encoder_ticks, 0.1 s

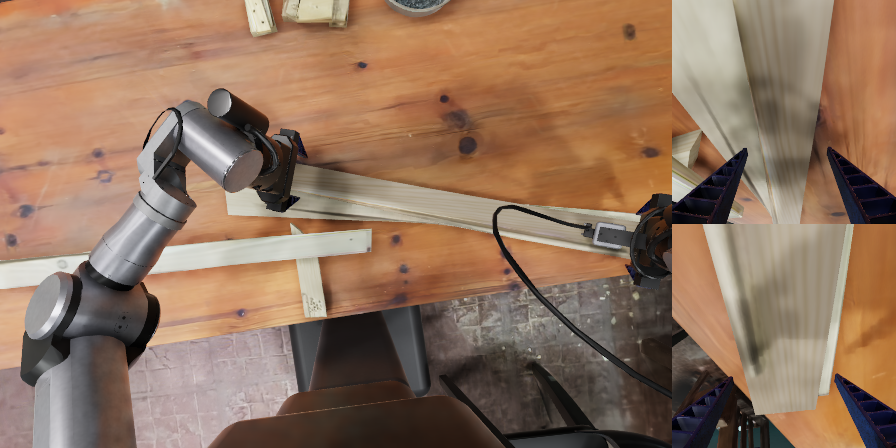R joints -60 -103 110 -100 -76 35 -136, 155 -594 33, -6 -21 -98, 95 -33 1, 102. L joints -55 29 -45 -76 67 83 -27, 378 37 35, -8 -23 -97, 94 -33 0, 82. Camera 292 -43 791, -2 3 -100, -15 -99 -3
1364,878,3304,912,1181,2443,501,102,1420,2383,1534,1179,2805,2991,1742,82

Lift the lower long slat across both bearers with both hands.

1369,890,3307,922,1184,2436,507,103,1423,2376,1530,1194,2802,2982,1751,82
